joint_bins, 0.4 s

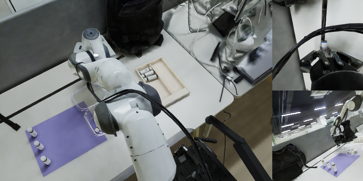R joints -13 66 2 -60 3 139 -104, 809 -166 47, 23 0 -97, -97 3 -23, 22. Camera 37 102 1117, 41 -30 -86, -59 -81 0

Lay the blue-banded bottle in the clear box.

128 128 128 128 128 128 128 0
